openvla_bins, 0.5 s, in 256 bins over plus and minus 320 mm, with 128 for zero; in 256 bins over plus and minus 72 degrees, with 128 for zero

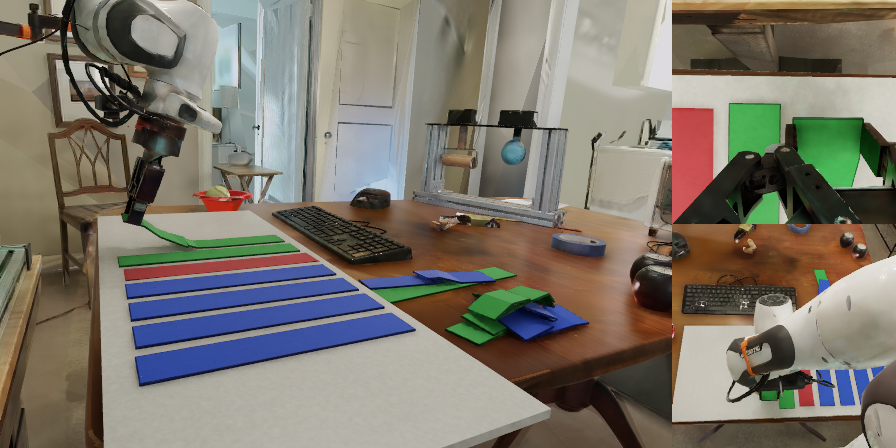R -334 -14 749, -33 94 4, -49 -21 85, 49. Camera 249, 5 -97 -22

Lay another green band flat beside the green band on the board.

123 137 127 128 128 128 103
